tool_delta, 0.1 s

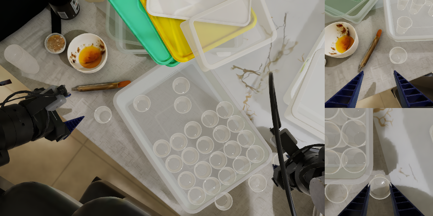R 297 929 8, -16 96 23, 81 0 59, 40. L -218 898 140, 57 73 37, 53 2 -85, 64. Camera 965, 0 99 15, 100 0 0

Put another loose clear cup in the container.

R501500489500500500494 L530530515479496521493
